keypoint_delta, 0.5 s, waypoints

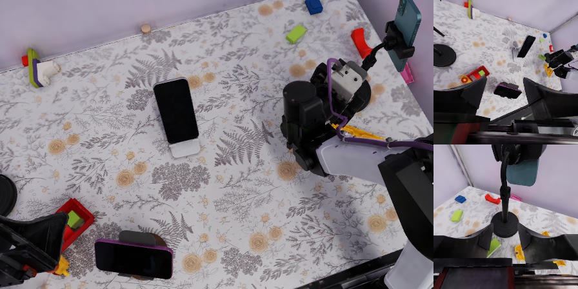R 280 679 374, 72 10 68, 69 -2 -72, 62. L -263 507 62, 9 45 89, 89 -43 12, 89. Camera 772, 0 94 34, 100 0 0

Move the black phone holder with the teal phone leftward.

R530505529502492498496495505
